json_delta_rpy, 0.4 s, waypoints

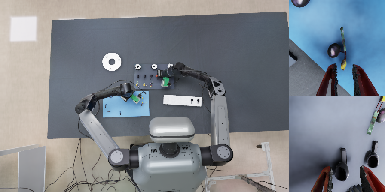R 506 -5 29, 1 49 -87, 1 87 49, 27. L 379 213 26, 0 0 -100, -75 66 0, 16. Camera 170 116 1482, 13 -1 -99, -4 -100 0

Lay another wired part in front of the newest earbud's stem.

{"right": {"position": {"x": 0.7, "y": -18.2, "z": 17.1}, "rotation": {"roll": -0.2, "pitch": 0.1, "yaw": -0.2}}, "left": {"position": {"x": -0.7, "y": -0.8, "z": -6.3}, "rotation": {"roll": -0.1, "pitch": -0.2, "yaw": -0.2}, "grip": 0.18}}
